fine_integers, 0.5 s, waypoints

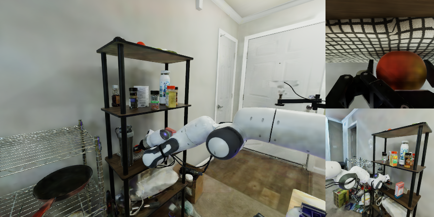R 930 91 -319, 82 8 -56, -10 100 1, 73. Camera 126 541 149, 74 -65 -17, -66 -75 1
93013,9062,-31928,-1000,21678,630,7286

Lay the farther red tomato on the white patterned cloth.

86230,8357,-28599,-1087,22461,541,7250
